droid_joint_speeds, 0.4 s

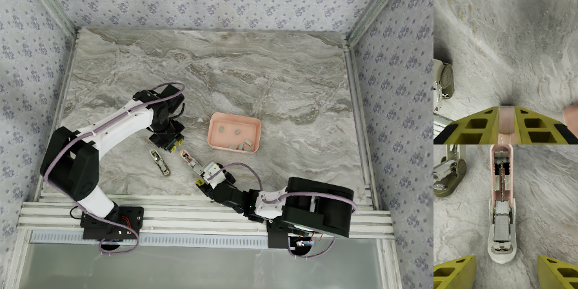R joints 76 94 16 43 24 16, 148 0 21, 58 62 -53, 74 -67 1, 50. L joints -34 102 70 -60 15 -81, 236 106 59, -17 -19 -97, 76 -65 -1, 10. Camera -31 -37 909, 31 0 -95, 3 -100 0

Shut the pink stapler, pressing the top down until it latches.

[-0.04, 0.14, 0.06, 0.09, -0.03, -0.03, 0.46, 0.00, 0.00, 0.00, 0.00, 0.00, 0.00, 0.91]
